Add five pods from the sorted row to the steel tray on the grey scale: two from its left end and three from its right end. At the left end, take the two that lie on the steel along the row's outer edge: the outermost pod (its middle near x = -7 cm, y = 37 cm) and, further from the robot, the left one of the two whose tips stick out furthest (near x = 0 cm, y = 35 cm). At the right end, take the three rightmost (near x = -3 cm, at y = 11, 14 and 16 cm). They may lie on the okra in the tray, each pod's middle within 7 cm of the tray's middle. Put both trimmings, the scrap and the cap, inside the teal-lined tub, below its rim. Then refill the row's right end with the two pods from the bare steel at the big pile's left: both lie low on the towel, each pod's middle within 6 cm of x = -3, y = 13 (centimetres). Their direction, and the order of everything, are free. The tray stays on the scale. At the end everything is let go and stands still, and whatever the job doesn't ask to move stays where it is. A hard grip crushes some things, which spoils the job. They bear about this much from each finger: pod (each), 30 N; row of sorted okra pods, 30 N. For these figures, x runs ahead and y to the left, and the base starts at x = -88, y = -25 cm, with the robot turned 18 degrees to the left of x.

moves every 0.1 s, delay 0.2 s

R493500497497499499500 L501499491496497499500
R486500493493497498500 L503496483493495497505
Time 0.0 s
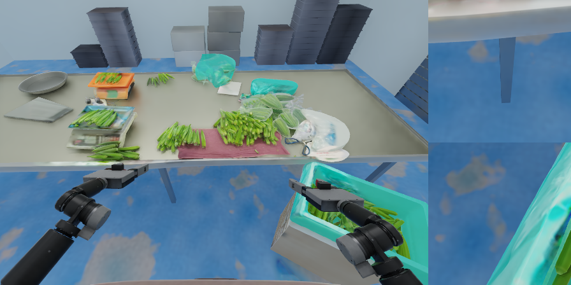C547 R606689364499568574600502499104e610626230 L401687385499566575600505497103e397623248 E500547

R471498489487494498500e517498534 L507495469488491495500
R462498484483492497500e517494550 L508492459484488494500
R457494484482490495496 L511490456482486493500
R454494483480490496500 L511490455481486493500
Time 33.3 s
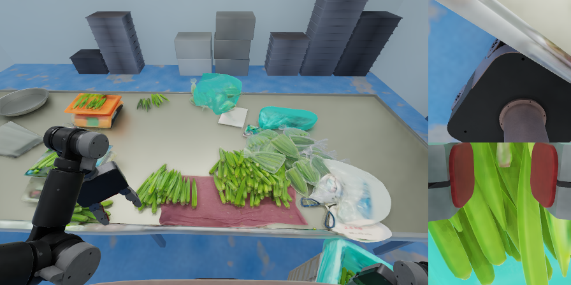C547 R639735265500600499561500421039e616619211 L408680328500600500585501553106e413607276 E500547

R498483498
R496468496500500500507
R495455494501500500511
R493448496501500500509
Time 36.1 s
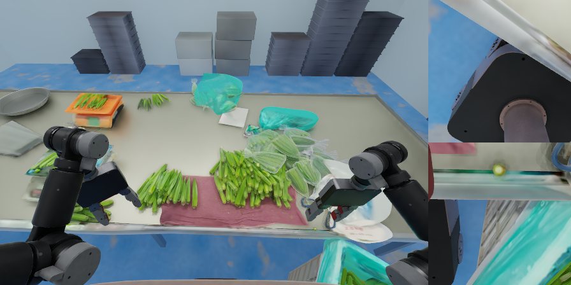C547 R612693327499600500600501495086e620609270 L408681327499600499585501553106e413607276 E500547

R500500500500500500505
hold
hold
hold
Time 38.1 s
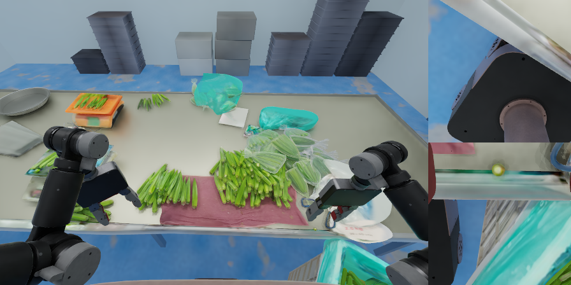C547 R612693327500600500600500495084e620609270 L407681327499600499585501553106e413607276 E500547

hold
hold
R499501500500500500505
R500500500
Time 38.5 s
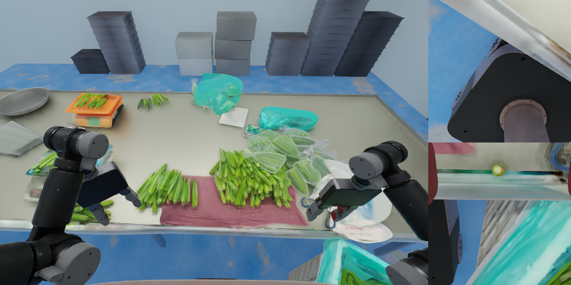C547 R612693327500600500600500495091e620609270 L407681327499600499585501553106e413607276 E500547

hold
hold
hold
R500500500500500500505
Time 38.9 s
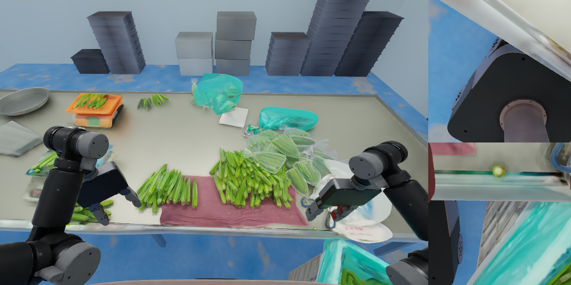C547 R612693327499600500600501495084e620609270 L407681327499600499585501553106e413607276 E500547

hold
hold
R500500500500500500507
hold
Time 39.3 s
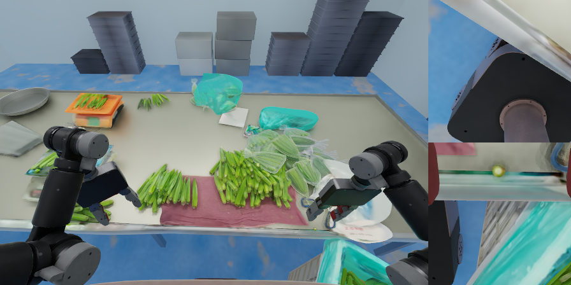C547 R612693327499600500600501495091e620609270 L407681327499600499585501553106e413607276 E500547

hold
R500500500500500500505
hold
hold
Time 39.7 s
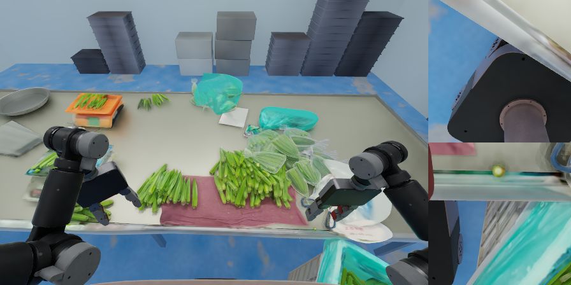C547 R612693327499600500600501495085e620609270 L407681327499600499585501553106e413607276 E500547

hold
hold
hold
hold
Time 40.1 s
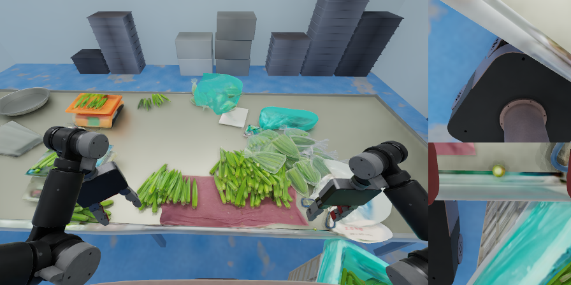C547 R612693327499600500600501495090e620609270 L407681327499600499585501553106e413607276 E500547

hold
R500500500500500500506
hold
hold
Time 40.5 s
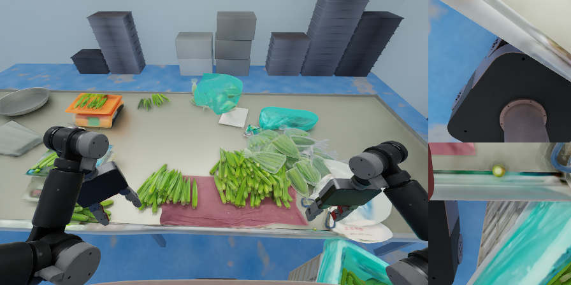C547 R612693327499600500600501495087e620609270 L407681327499600499585501553106e413607276 E500547

R500500500500500500506
hold
hold
hold
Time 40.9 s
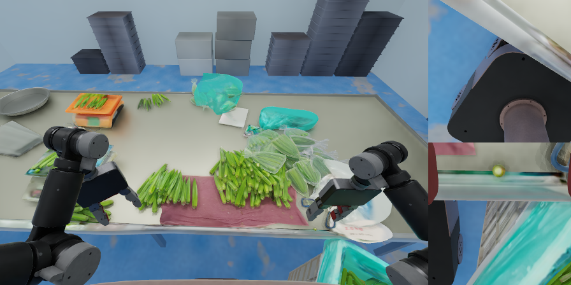C547 R612693327499600500600501495090e620609270 L407681327499600499585501553106e413607276 E500547

hold
R500500500500500500505
hold
hold
